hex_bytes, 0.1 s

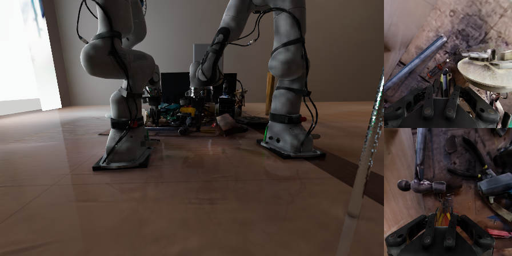R 37 218 927, 1 100 -2, 17 1 98, 34. L -233 215 1039, 0 100 0, -54 0 84, 47. Camera 245, 0 23 97, 100 0 0

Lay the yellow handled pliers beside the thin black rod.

80080281B8008008009F37FA80082280080080078E
